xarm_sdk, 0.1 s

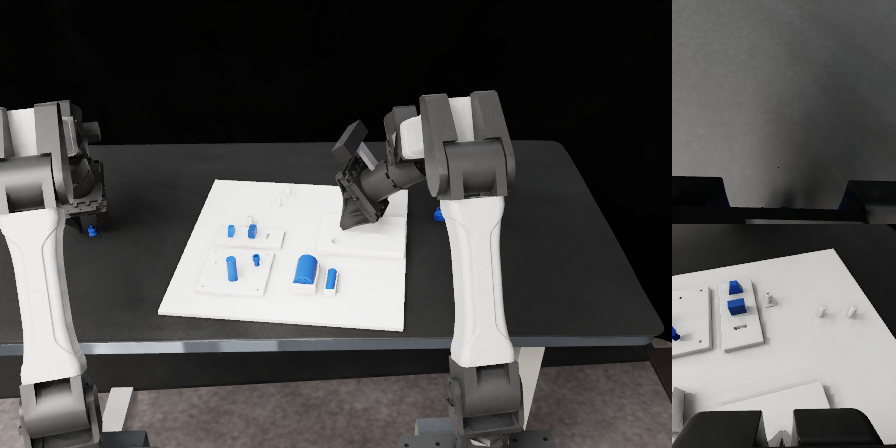R 466 -111 32, 27 73 -62, 93 -36 -2, 0. L 505 347 18, 53 10 -85, 18 -98 0, 30. Camera -542 -43 776, 81 -4 -59, -5 -100 0
right.set_servo_cartesian([466.3, -110.8, 32.3, -178.4, -51.5, 67.5])
right.set_gripper_position(0)
left.set_servo_cartesian([504.7, 347.3, 18.1, -179.8, -32.3, 10.5])
left.set_gripper_position(344)

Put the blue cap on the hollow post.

right.set_servo_cartesian([465.9, -109.0, 25.6, -177.9, -49.8, 66.5])
left.set_servo_cartesian([504.5, 345.9, 17.3, -179.5, -32.1, 10.0])
left.set_gripper_position(340)
